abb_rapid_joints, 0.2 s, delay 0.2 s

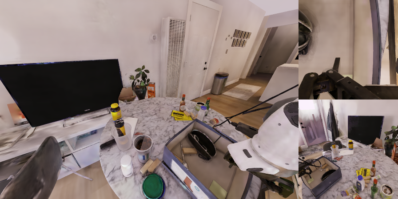R joints 11 2 23 -168 -38 158 -14, 220 142 97, -1 -27 -96, -100 8 -1, 89. Camera 331 530 531, 65 -61 -44, -70 -72 -3
MoveAbsJ [11.2,2.4,22.5,-168.3,-38.4,157.9,-14.5], vmax, fine, tool0;
g_MoveTo 88.6;

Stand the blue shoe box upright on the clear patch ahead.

MoveAbsJ [10.5,2.6,22.4,-167.8,-40.5,158.2,-12.9], vmax, fine, tool0;
